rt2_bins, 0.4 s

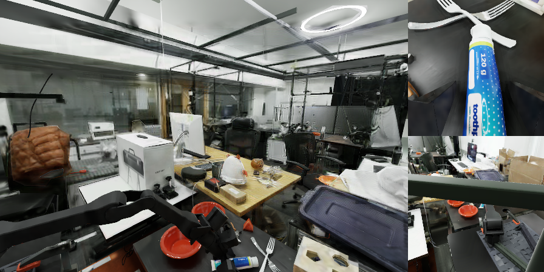R 607 -244 19, 53 -42 -73, -63 -78 -1, 64. Camera 182 -548 595, 66 73 -18, 74 -67 0

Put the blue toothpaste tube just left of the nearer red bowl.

0 128 128 128 128 128 128 116
